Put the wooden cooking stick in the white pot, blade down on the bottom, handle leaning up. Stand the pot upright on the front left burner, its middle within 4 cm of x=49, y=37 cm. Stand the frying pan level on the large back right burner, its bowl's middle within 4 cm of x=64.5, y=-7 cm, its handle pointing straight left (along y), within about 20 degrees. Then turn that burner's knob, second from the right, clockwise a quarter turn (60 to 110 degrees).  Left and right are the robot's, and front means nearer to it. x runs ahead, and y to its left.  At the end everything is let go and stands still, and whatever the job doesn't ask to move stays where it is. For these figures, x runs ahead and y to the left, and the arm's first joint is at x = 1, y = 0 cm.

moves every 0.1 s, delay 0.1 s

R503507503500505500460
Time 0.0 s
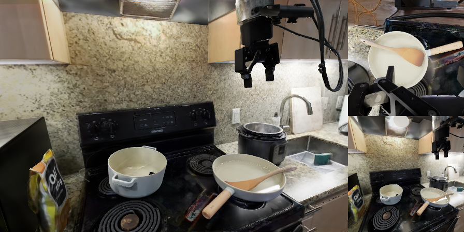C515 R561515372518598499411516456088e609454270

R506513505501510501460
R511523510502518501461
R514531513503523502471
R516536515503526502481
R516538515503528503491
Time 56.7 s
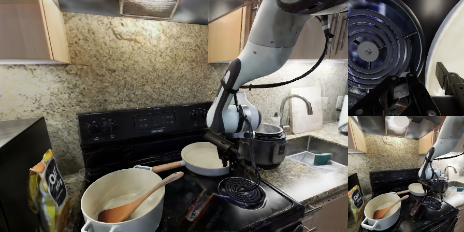C515 R559612417499600502455497589034e572463335

R501483497
R501469496
R500458496
R499459494
R498464493
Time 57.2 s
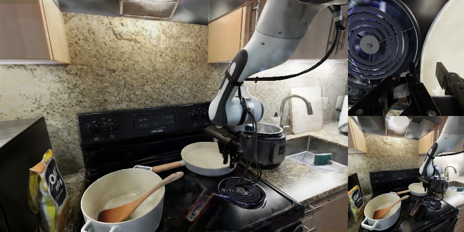C515 R559602418499600503454497589034e575460331

R499478492
R499490492
R500498493
R500502495
R500502496
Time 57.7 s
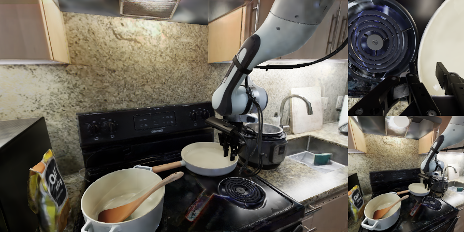C515 R559596417497600502454497589034e580457327

R499502498
R499501498
hold
hold
hold
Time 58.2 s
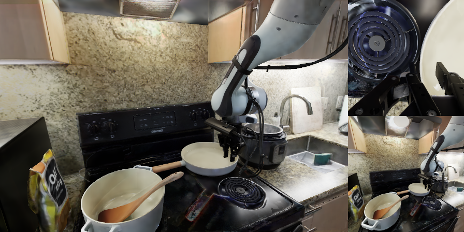C515 R559596416499600502454498589034e579457326

hold
R500500504501499500500e499501502
R499498512503495499500e498502503
R497495525508488499500e498503506
R494491541513480499500e497505509
R491487556519473498500e497507514
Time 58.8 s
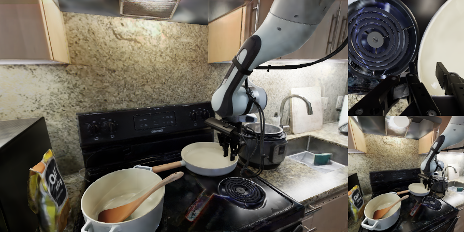C515 R558595420500600507447494585034e579457327

R489484567522467497500e497509518
R485480573525462495500e496511522
R481477577527458493500e496513526
R477473578530456491500e497514528
R474469576531456489500e499515529
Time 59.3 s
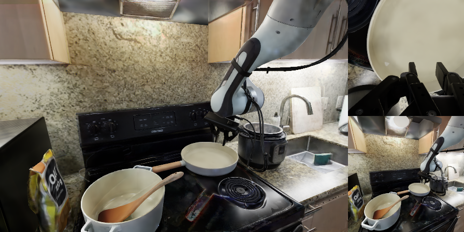C515 R553584443495593537415477547034e580458331

R472465571532457488500e502516530
R471462566532459487500e504516530
R471460559532462487500e506516529
R473459552531466487500e507515527
R476462544528471488500e507515525
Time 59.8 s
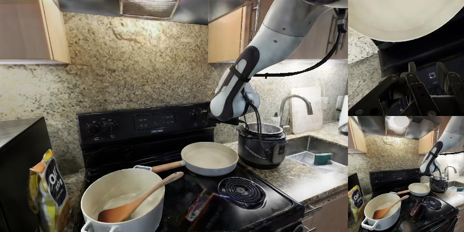C515 R542566466481572566402486487034e582462338

R480466536525476490500e507513523
R484472529521481492500e507512520
R489481523516487494500e505511517
R495491517510492496500e504509514
R497497513507495498500
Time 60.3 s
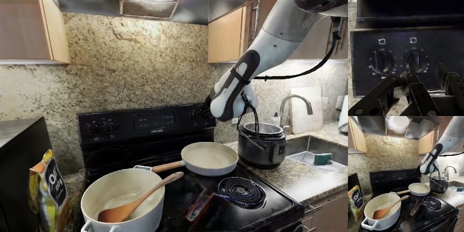C515 R537558472473561574406498467034e584464341

R498499511505497499500
R499500510504498500500
R499500509504498500500
R500500509504499500500
R501501508
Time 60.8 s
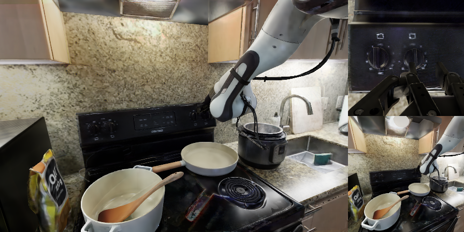C515 R537557473472559575406500465034e584464343

R501502506
R499501504
hold
hold
R500498499
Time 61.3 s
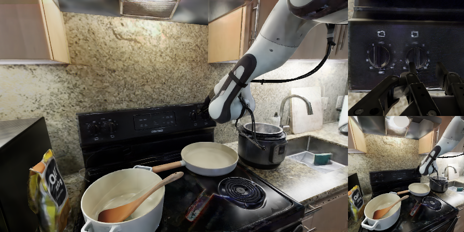C515 R537558475472558577406500465034e584466345

R501499498
R501499498
R501500498
R501500498
R501500498
R501500498
R501500498
R501500498
R501500498
R501500498
R501500498
R501500498
R501500498
R501499498
R498507508503500501500
R496513517505500502500
R495515518506500502500
R493519524506499502500
